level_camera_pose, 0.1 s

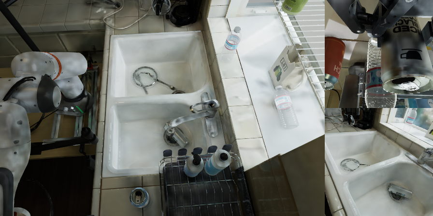R -192 832 -57, 93 30 20, -20 -3 98, 56. Camera 931, 0 89 45, 100 0 0
R452708236593530520480497598056

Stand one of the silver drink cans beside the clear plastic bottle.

R452711232595528516483500599057
